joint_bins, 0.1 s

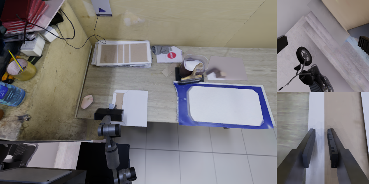R joints 107 -106 -101 -103 -17 86 8, 430 -167 18, 59 3 -80, -1 -100 -4, 16. L joints -155 -48 102 -130 -90 143 -24, 339 477 339, 31 0 -95, -63 -74 -21, 92. Camera 216 -367 886, 35 4 -94, 4 -100 -2

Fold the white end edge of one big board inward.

128 128 128 128 129 128 128 46 128 128 128 128 128 128 128 255
